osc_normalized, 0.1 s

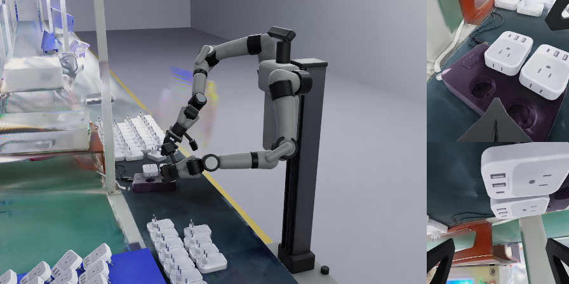R 497 -56 132, 57 -16 -80, 33 94 5, 89. L 540 75 84, 33 -85 -40, -93 -37 0, 0. Camera 921 1695 819, -32 -88 -34, -94 35 0

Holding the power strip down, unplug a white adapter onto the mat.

[-0.040, 0.044, -0.035, -0.009, 0.035, 0.018, -0.99, 0.000, 0.000, 0.000, 0.000, 0.000, 0.000, 1.00]
